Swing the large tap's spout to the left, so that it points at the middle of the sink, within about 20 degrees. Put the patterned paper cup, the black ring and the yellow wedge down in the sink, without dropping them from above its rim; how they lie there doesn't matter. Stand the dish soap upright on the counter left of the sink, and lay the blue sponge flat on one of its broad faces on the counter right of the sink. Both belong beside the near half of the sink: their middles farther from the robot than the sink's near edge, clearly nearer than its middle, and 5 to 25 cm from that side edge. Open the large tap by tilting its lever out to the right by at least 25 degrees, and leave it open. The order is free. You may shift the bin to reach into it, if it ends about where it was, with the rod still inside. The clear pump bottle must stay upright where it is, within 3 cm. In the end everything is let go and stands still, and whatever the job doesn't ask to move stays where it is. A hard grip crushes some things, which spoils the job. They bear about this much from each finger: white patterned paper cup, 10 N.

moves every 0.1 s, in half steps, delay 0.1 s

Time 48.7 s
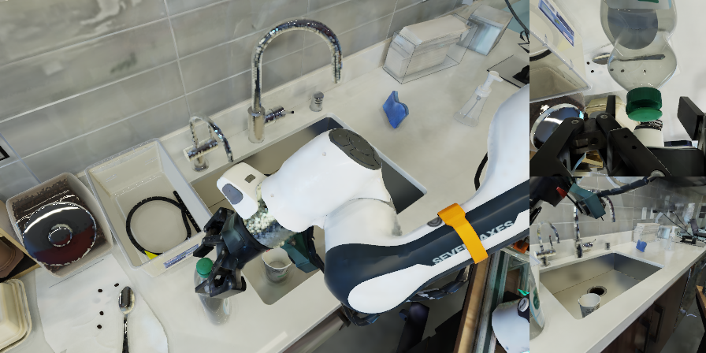C551 R471643304438578489518501402061e618556312

R494502493
R497500497
hold
hold
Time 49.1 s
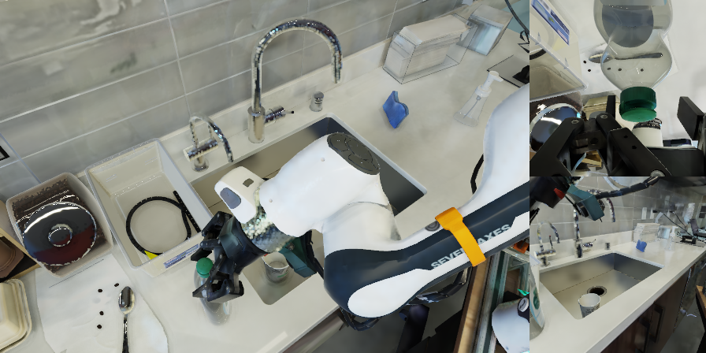C551 R470644303438577489518500402061e617557313

hold
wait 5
R515458505502496498494
R530418508503492497494
R532408526510480490500
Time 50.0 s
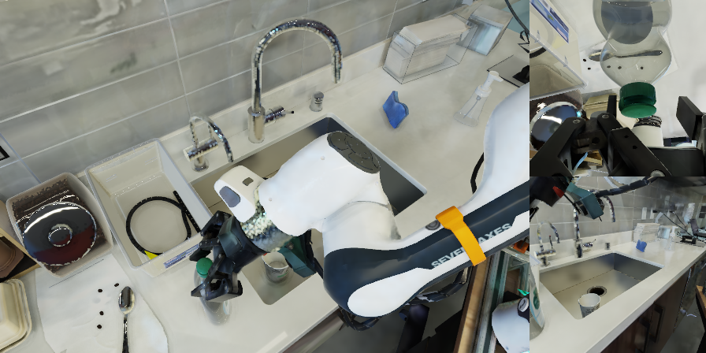C551 R470642303437577488518500402057e618556312

R532414542517468482500
R517440562518462478500
R499464574516458478500
R480496580512458481500
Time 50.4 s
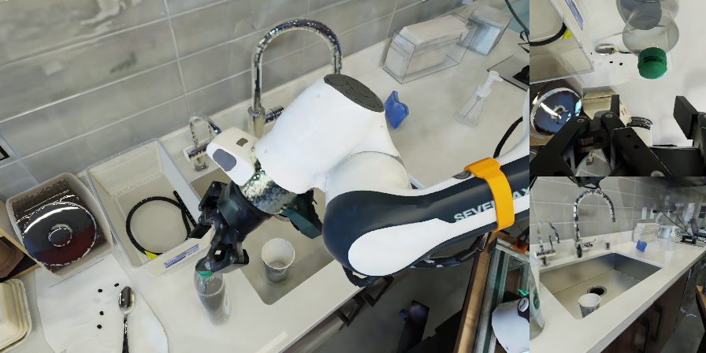C551 R472629309444582487529505405054e622554311

R465522583510460481500
R456540579509462484500
R450554570505464487500
R446560561505464487500
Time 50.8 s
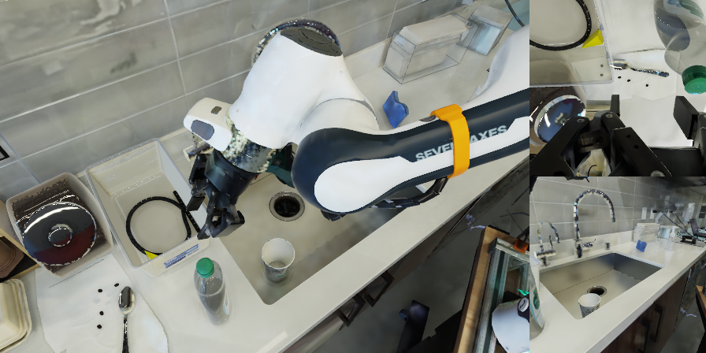C551 R470631323454588486544509411054e617558319

R446562555505466487500
R445562551505464487500
R445562549508460488500
R445566549508458488500
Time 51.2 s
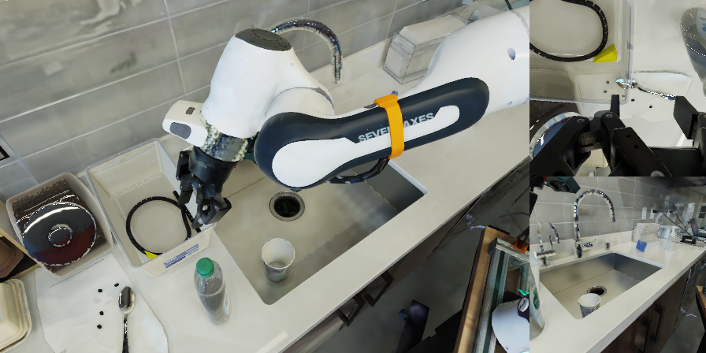C551 R463642333463592484558510419054e605570330

R445568547509456486500
R446566544508458488500
R449558538506464490500
R456550532503470493500
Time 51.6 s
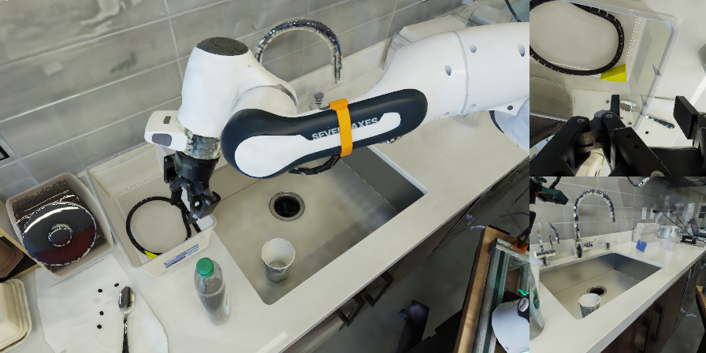C551 R458651340471594484570510430054e595580334

R463538526503474493500
R470528521501478496500
R475518516502482498500
R480512510500484498500
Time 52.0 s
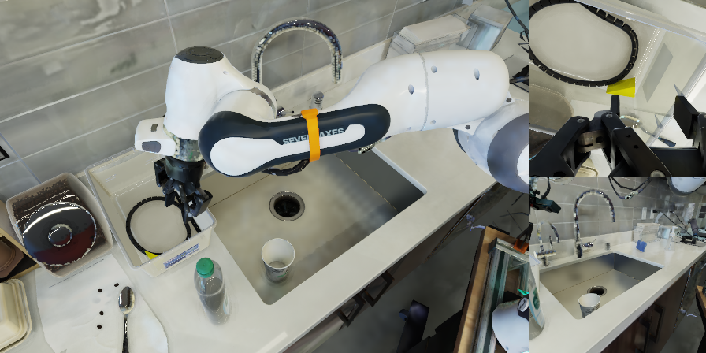C551 R453658344476596483577508436054e587591334

R484510510500486498500
R486510509500488498500
R488510509502488498500
R487510507502488500500
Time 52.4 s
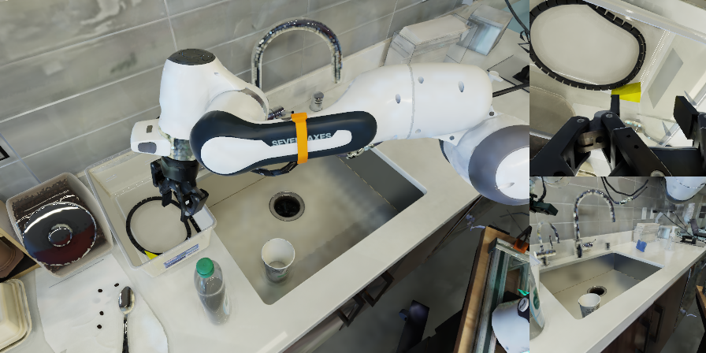C551 R451660346477596483578508438054e584597333

R489508504500488500500
R492504502500490500500
R496500501500490500500
R500498498500490500500
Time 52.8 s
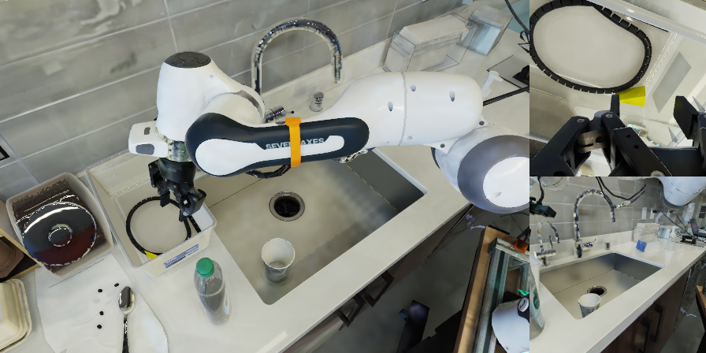C551 R450662348477596483579508439054e582601333

R502496498500490498500
R501494496500490498500
R501494496500490500500
R499496496500492500500
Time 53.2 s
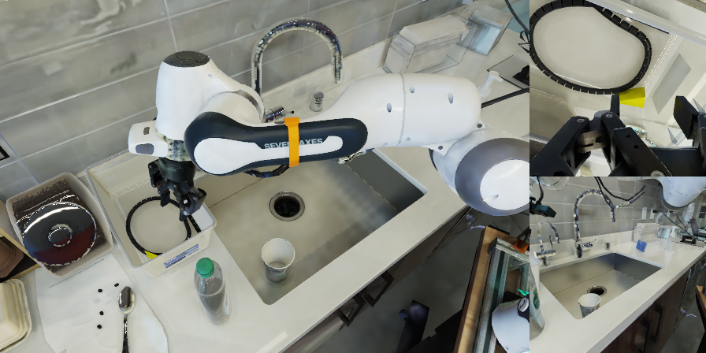C551 R450662348478596483580508441054e581601332

hold
hold
hold
hold
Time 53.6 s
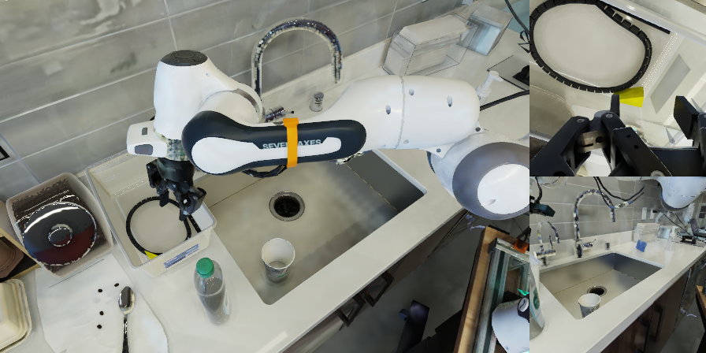C551 R450662348479596483582508443054e581602331

hold
hold
hold
hold
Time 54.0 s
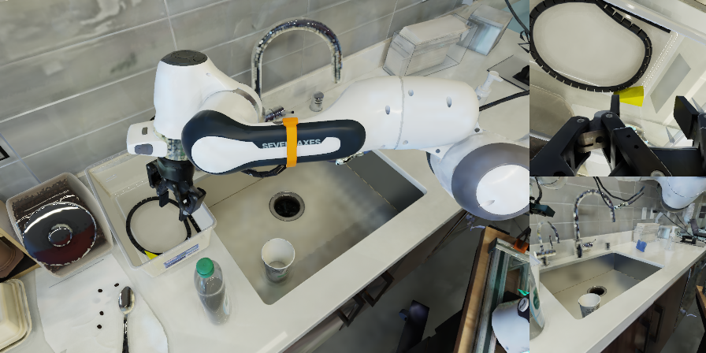C551 R450662347479596483582508443054e580603331

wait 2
R500530502498498500500
R499560504494496501500
R497586507492496502500
R493602508493496504500
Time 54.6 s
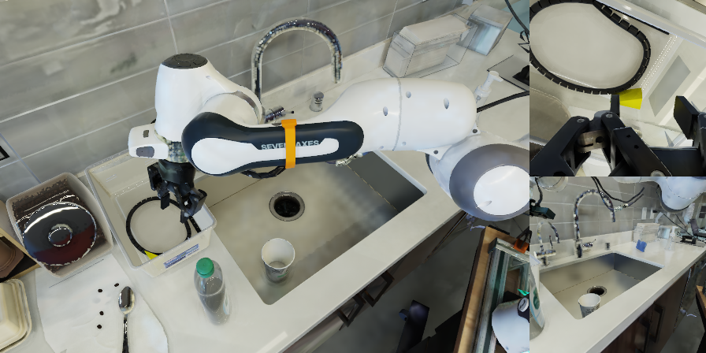C551 R450665347480596481583506444054e580604332

R489606506493496506500
R486602503495496507500
R487592497497498507500
R486582493
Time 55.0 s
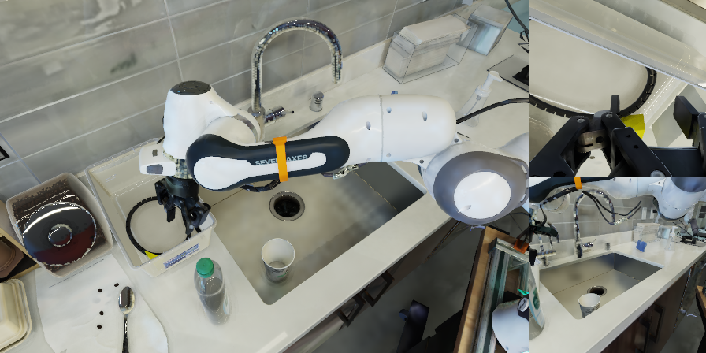C551 R450681348480595477584505446054e579611334

R488564492
R490548494
R491530496
R491518498
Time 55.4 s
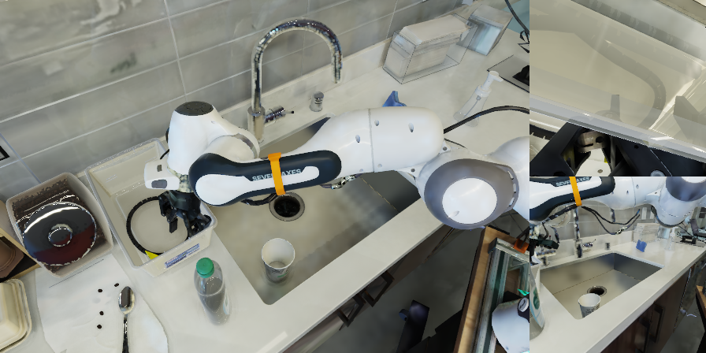C551 R449691348480595476584504446054e578615334

R491510498
R492506500
R492506500503500503460
R492506500503500503460
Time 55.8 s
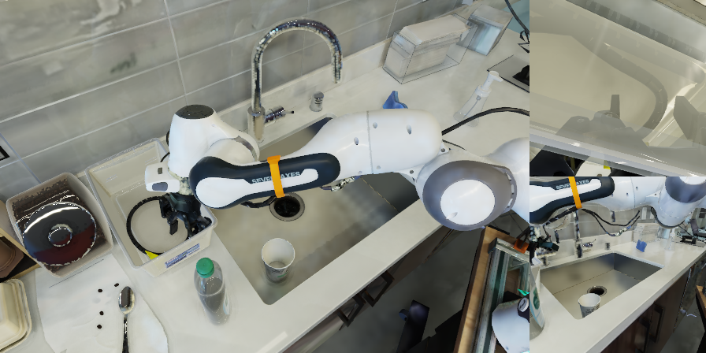C551 R449693347480595476584504446053e578616334

R492506500503500503460
R492504500501502504460
R492506500501502504469
R496506501500500502479
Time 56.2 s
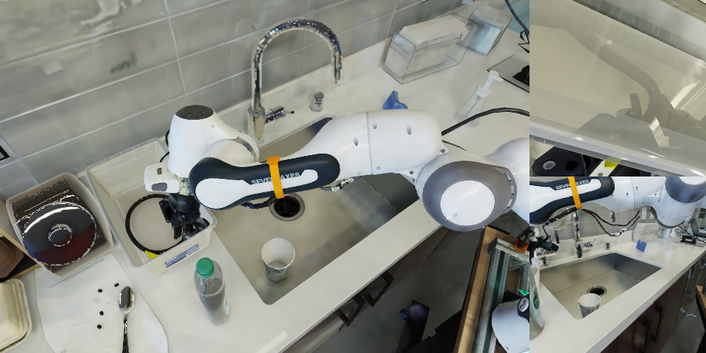C551 R448692347479595476584505446016e578616334

R500506500500500502489
R502506498500500500492
R507462503500500500492
R511418506500500500492
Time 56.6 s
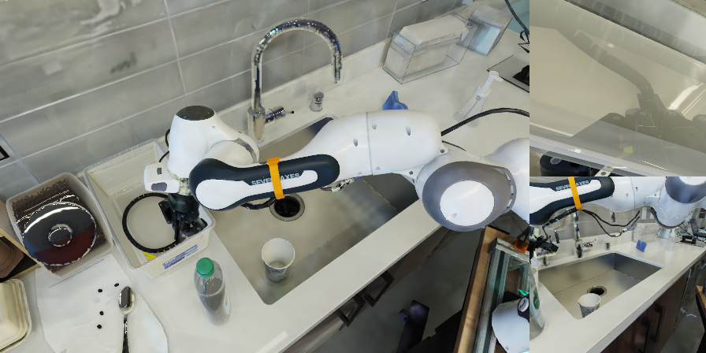C551 R447692348478595477584506446009e578616334

R514394507
R518378506
R523406501
R525440495496500493492
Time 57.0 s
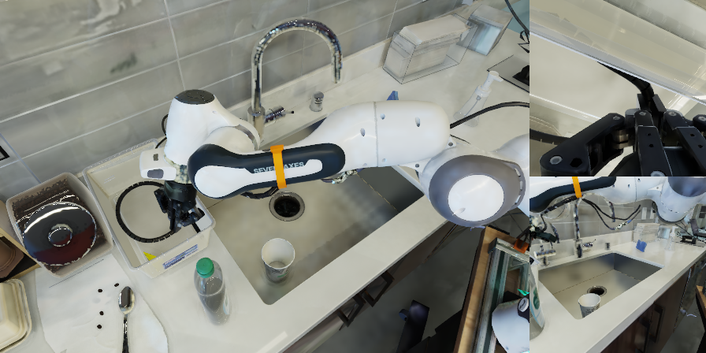C551 R446681350475594478583510446009e579612334

R523470493496500493492
R521486491496500493492
R521490491496500493492
R519488492496500493492
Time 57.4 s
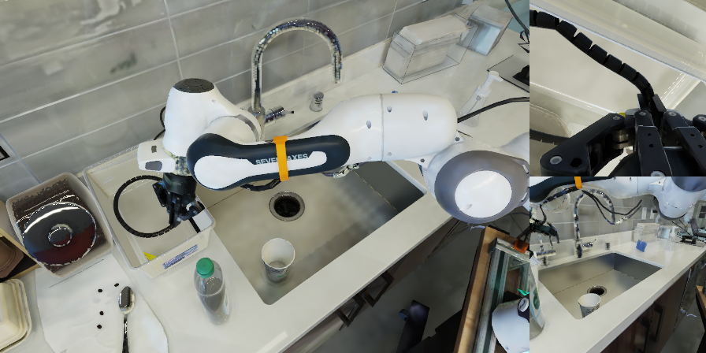C551 R447678350476595479584509446009e579610334

R515484495497502495492
R511484496
R508488498
R505494497
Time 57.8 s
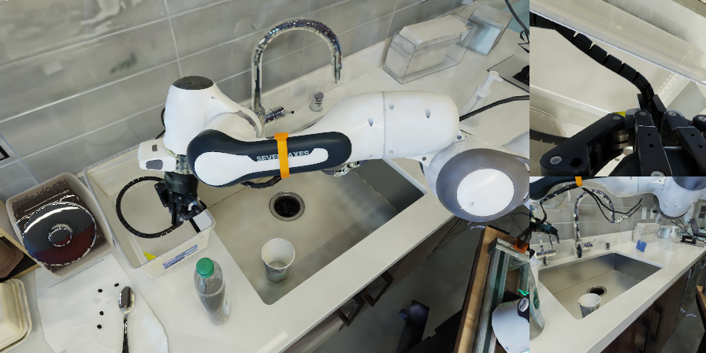C551 R449676349478595477584507446009e580609334

hold
hold
hold
hold
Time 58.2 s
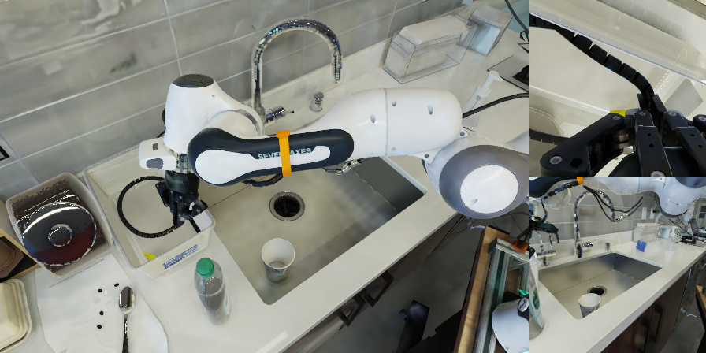C551 R450676349478595477584506446009e580608334

R497500503
R497498503
R497498503
R497498503
R496500501
R496500501
R496500501
R497472495
R496444491
R522412477
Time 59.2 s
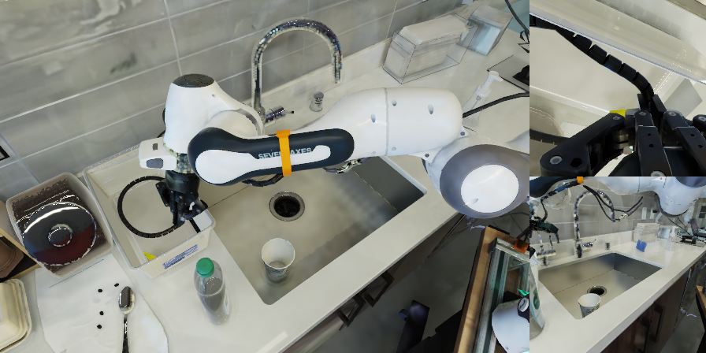C551 R450675349478595477584506445008e581606334

R550392467500498500492
R589394458499496496492
R618406458501494496492
R627432462503496495492
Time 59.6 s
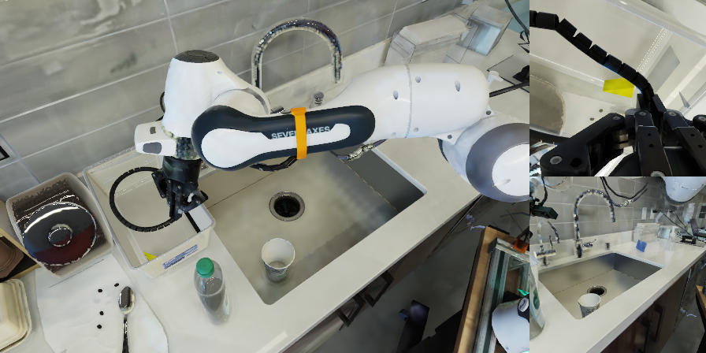C551 R453659344476594475584507446008e586595335

R628454466505496495493
R622470470505496495493
R616478471505496497492
R611480474506496499492
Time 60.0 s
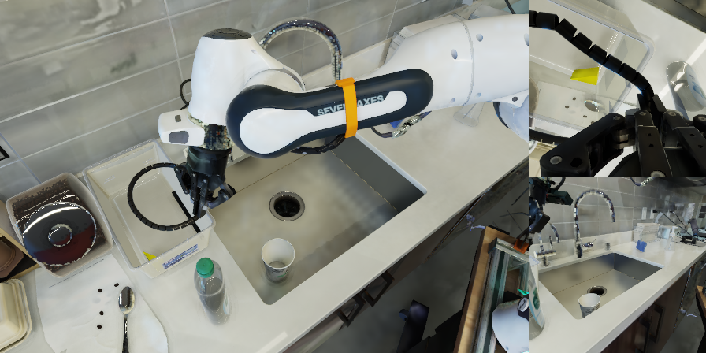C551 R468650338478594474585505447008e600577336

R608478477506494501493
R609482483507494503493
R610488489507496503493
R609492493507498503493
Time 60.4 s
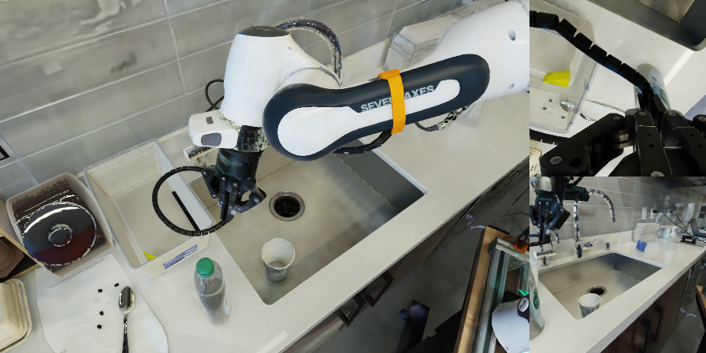C551 R483647334480594474585503447008e612565331

R607506502507500505493
R604516508507502505493
R599522513509502504493
R591532521509504504493
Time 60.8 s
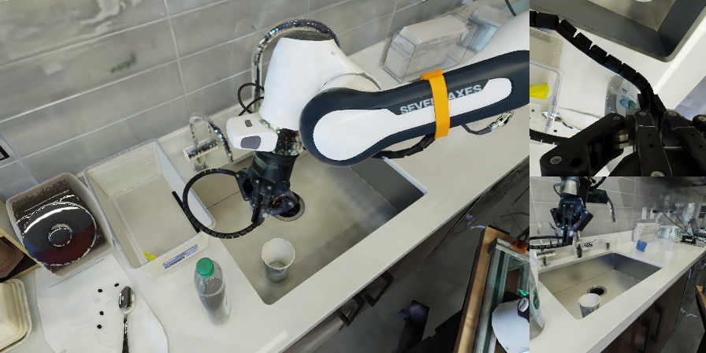C551 R498649334480594473583502445008e623557322

R581538526510506506493
R574542529510508506493
R566550533510508506493
R559552536507508505493
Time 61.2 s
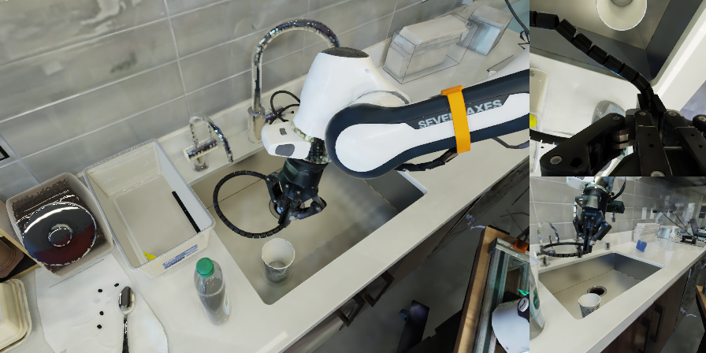C551 R511657338478594476579503439008e629552314

R551554538507508505493
R541556540505508505493
R535558540506508507493
R529558539506508507493
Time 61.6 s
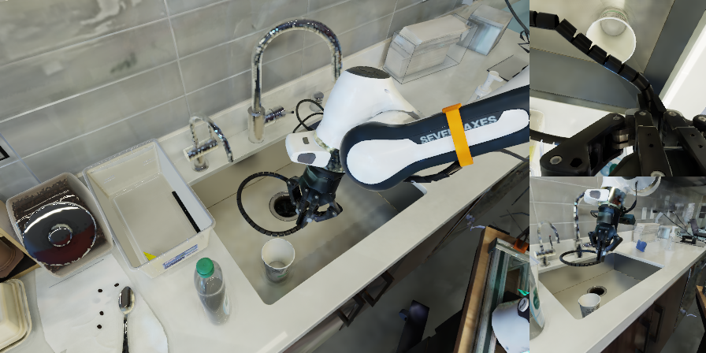C551 R521667344477595479574503433008e631551311

R525560540504506507493
R519564539503506505492
R514566538501506506493
R510570539501506506492
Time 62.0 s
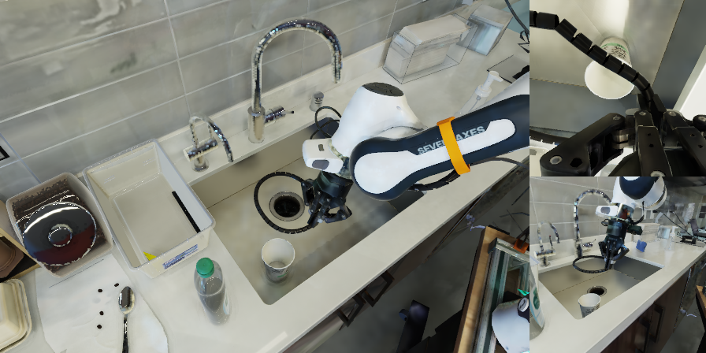C551 R529678350475595483568504427008e631552314

R509574541501504506493
R505576542501502506493
R501578543501502506492
R497582544501500506492
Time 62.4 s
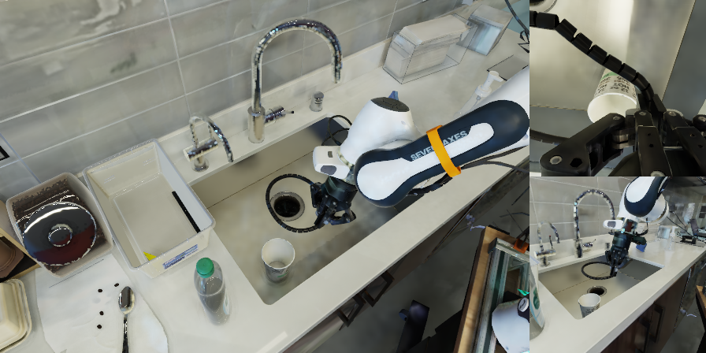C551 R534689356474595485562505422008e629554322

R493582542501500506493
R482586539
R471588537499496504492
R460588535499494504492
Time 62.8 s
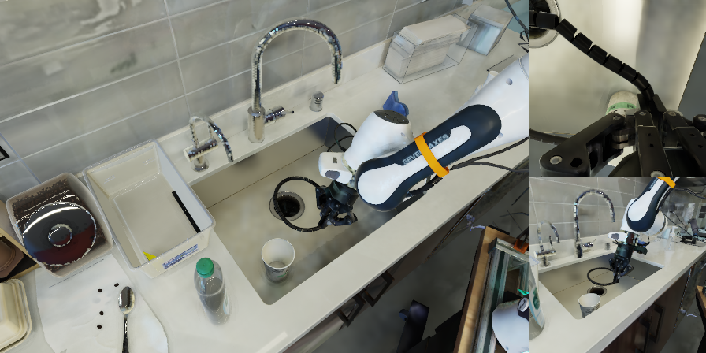C551 R539702363473595486559505420008e627559333

R444590533499490506493
R431592533499488506493
R425592530501488506493
R432570525501490506492
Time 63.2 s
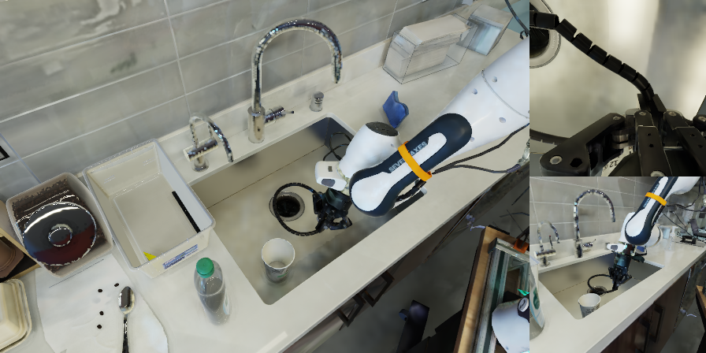C551 R538714367473595485561505421008e623567343

R439566519501492504493
R448560515501492504492
R452558514503494503492
R456554514503494503492
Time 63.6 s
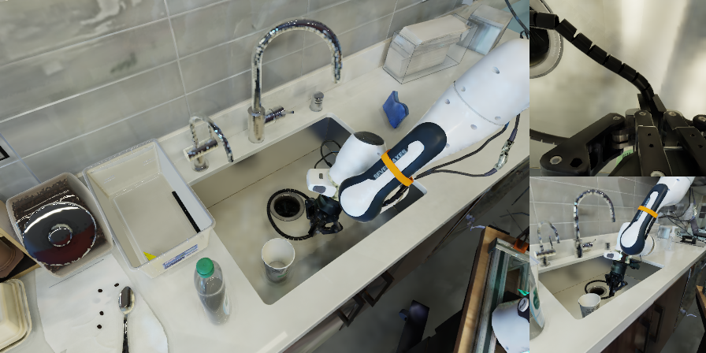C551 R535724369473595484562504421008e617575350

R457548511503494503492
R459540511503494503492
R461532510503494503492
R463530510503494503492
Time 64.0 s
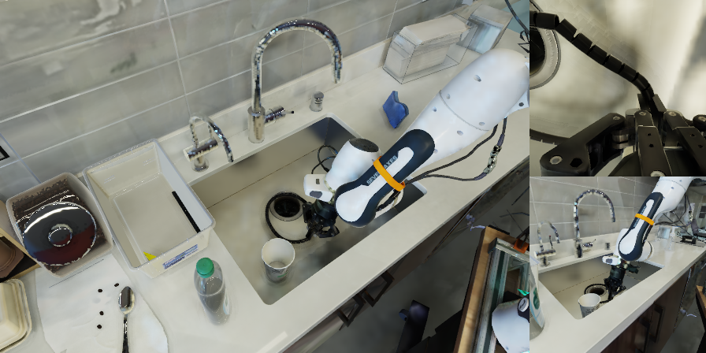C551 R534729369473595484562504421008e615579353

R465528510503494503492
R467528507503494503492
R467526507503494503492
R467524507503494503492
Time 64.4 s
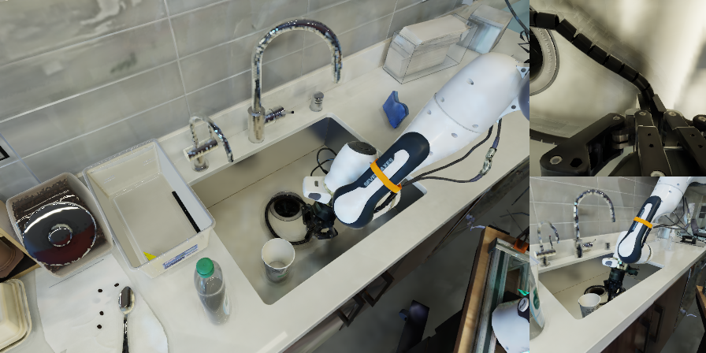C551 R533732369473595484561504421008e614582354

R467520507505492503492
R467516507505492503492
R469512507505492503528
R469510507503492503527
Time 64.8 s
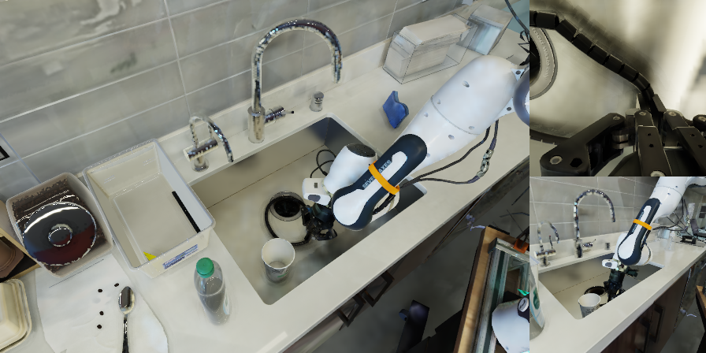C551 R533734369473595484561504421009e613583355

R469508507503494503526
R475510505503494503516
R482510504502496502507
R490506502
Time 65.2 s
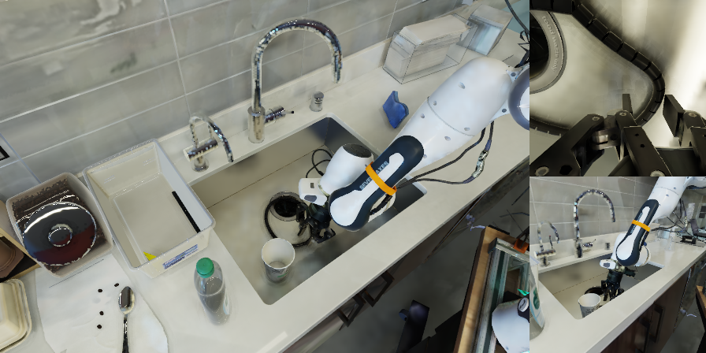C551 R530734370472595484563506423036e612585355

hold
hold
R504496501
R504496499
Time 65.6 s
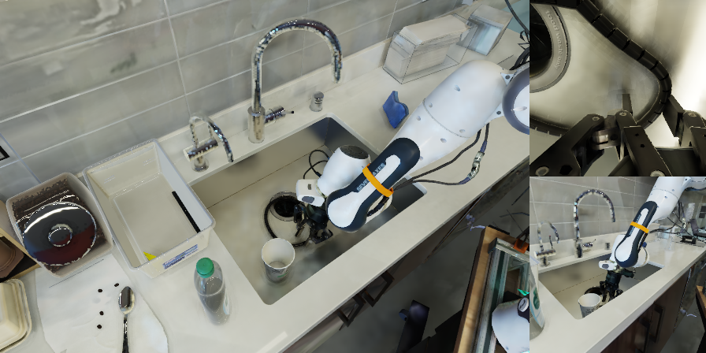C551 R529735370472595485564506423035e611586355

R504496499
R504496499
R504496499
R504496499
R504496499
R504496499
R504496499
R504496499
R504496499
R503496497
R505498497
R505498497
R503500497
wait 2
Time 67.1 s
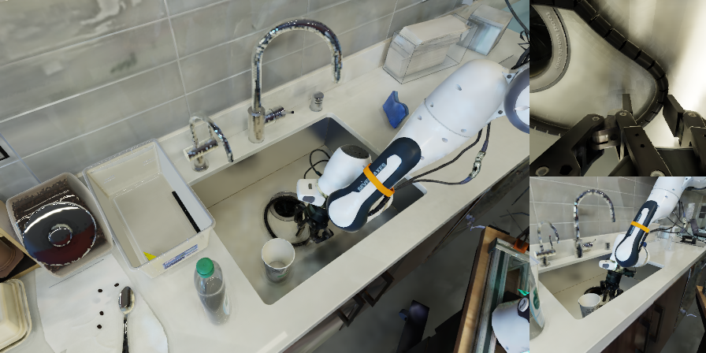C551 R529735370472595485564506423035e611585355

hold
hold
R502456502498506500527
R505412505496512499527
R489376496489524496525
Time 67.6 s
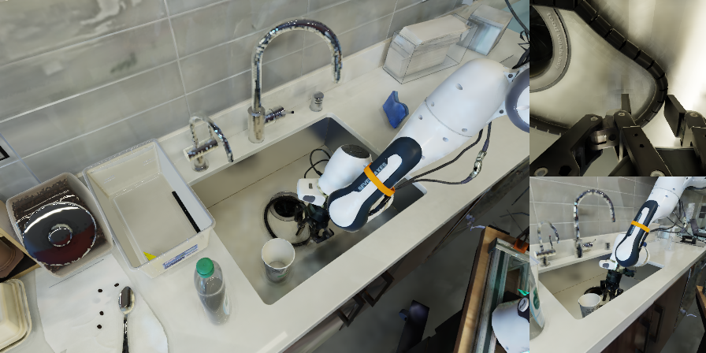C551 R529732371471595486563507422047e612582353

R476354483484534493515
R456352468482540492506
R444356457480540492500
R432368451480542492500
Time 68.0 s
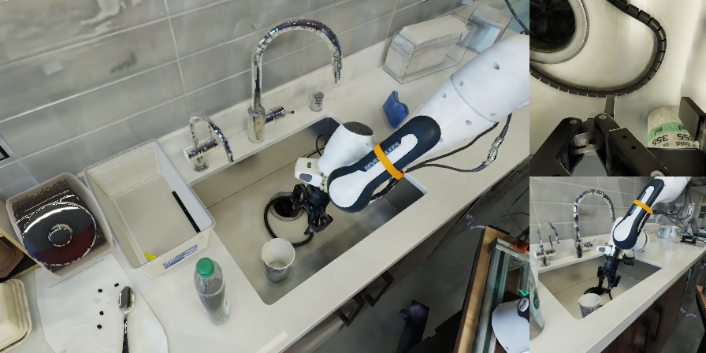C551 R524714371470594485550502413063e616573347

R424376453479542490500
R415380455477544489500
R407382457477544487500
R401384460474546485500
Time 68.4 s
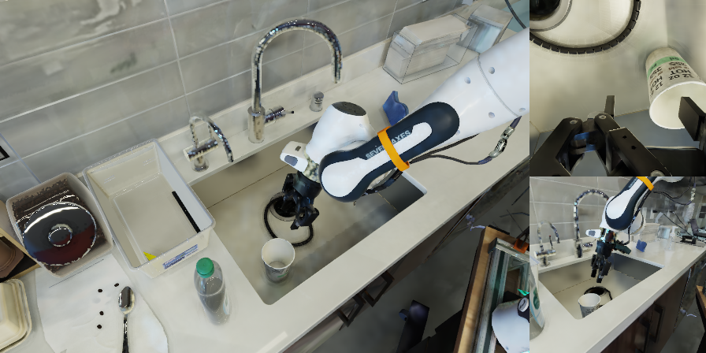C551 R514696364471594484531493405063e617565336

R400388462474546483500
R396392463471546482500
R394396463471546480500
R390400464471548480500
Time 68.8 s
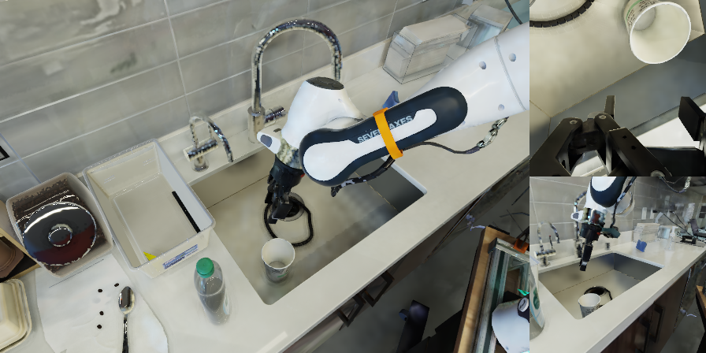C551 R501678358474594480507481402063e615563330

R384406464473548479500
R389426467473544481500
R393444470476540485500
R396462473477536487500
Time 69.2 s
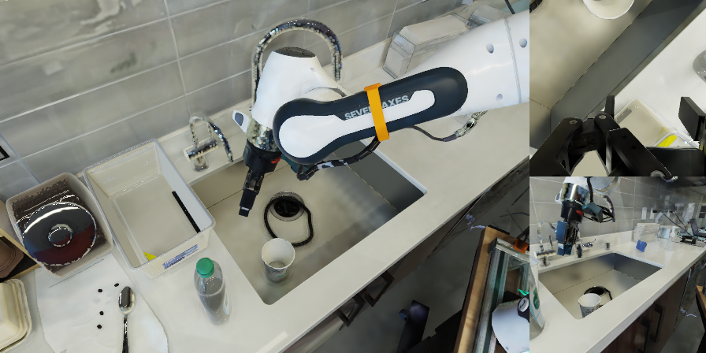C551 R488662351476594475482471406063e611565328

R398470475479536486500
R396478473479536488500
R392480472479536490500
R389492469479536490500
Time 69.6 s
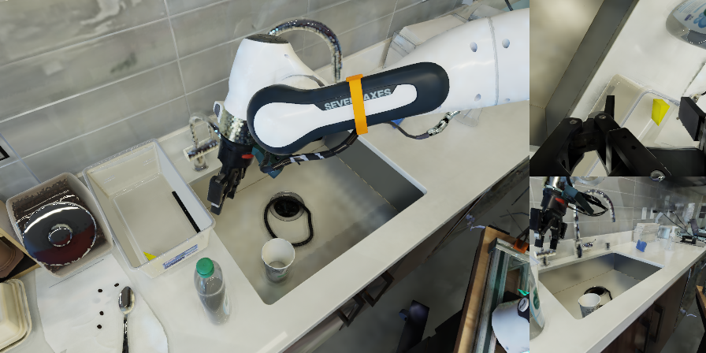C551 R475655347474593472463464415063e604570328

R387500469480536492500
R387508469480534492500
R392518472484530493500
R403526476486524493500
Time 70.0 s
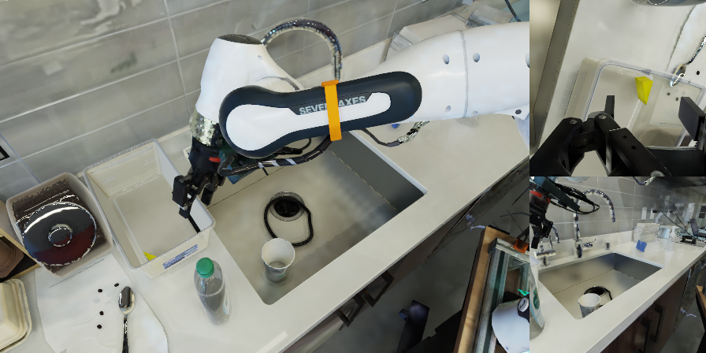C551 R462652341471591470447458426063e596577328

R414530482489518494500
R427530485490514494500
R439526491491512496500
R452522494493508495500
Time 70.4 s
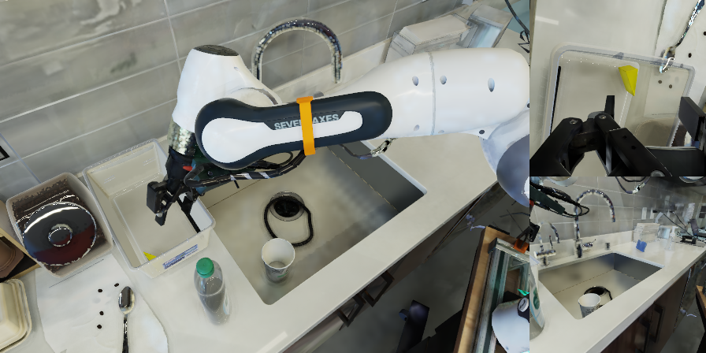C551 R451655338469590469440456434063e588585328

R460522494495506495500
R466522495495504495500
R468522495497504495500
R470524494497502497500
